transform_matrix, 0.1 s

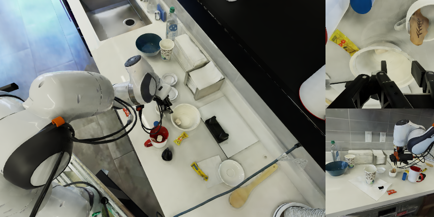R 568 -16 105, 19 -39 -90, 71 69 -15, 39. Camera 224 -262 927, 34 29 -89, 65 -76 0
matrix: -0.677 0.711 0.191 0.568 0.613 0.688 -0.387 -0.016 -0.406 -0.145 -0.902 0.105; gripper: 0.039

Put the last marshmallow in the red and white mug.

matrix: -0.759 0.645 0.089 0.577 0.612 0.753 -0.241 -0.033 -0.223 -0.128 -0.966 0.101
